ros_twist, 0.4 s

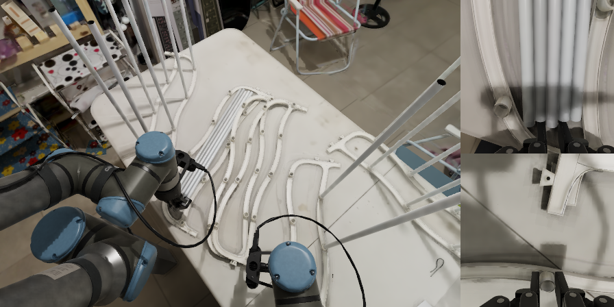R 353 -80 29, 10 -10 -99, 74 67 0, 18. L 222 277 21, -11 -5 -99, 41 -91 0, 15. Camera 235 -2 774, 28 36 -89, 78 -63 -1

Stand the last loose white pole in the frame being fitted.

right_twist: {linear: {x: 0.000, y: 0.000, z: 0.000}, angular: {x: 0.00, y: 0.00, z: 0.00}}
right_gripper: {position: 0.000}
left_twist: {linear: {x: 0.009, y: 0.006, z: -0.010}, angular: {x: 0.00, y: 0.00, z: 0.00}}
left_gripper: {position: 0.016}
